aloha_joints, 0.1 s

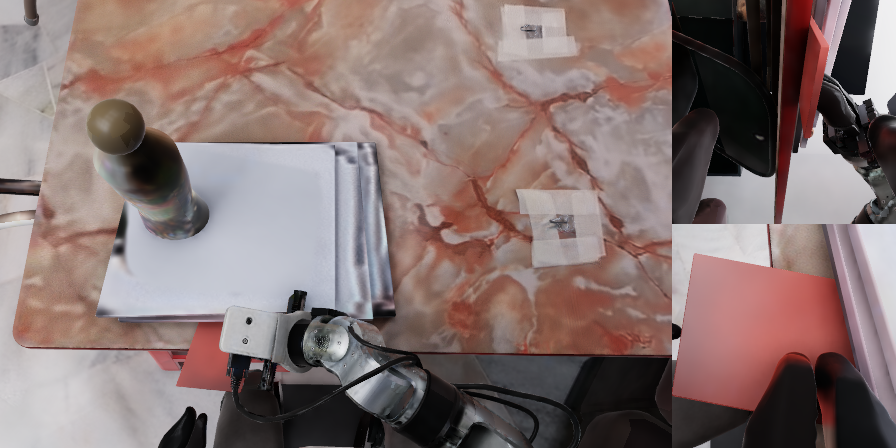R joints -18 -6 51 -17 -9 53 34, 188 107 352, 17 74 -65, 98 -13 12, 0. L joints 47 20 -2 18 -81 20 -70, 94 157 326, 93 -37 0, 0 0 100, 76. Camera 74 -7 1065, 34 0 -94, 1 -100 0
[0.816, 0.357, -0.039, 0.308, -1.419, 0.354, -1.221, 1.00, -0.314, -0.113, 0.898, -0.297, -0.161, 0.923, 0.599, 0.00]

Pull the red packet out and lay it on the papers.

[0.875, 0.104, -0.096, 0.121, -1.408, 0.179, -1.013, 1.00, -0.314, -0.113, 0.898, -0.298, -0.161, 0.923, 0.599, 0.00]
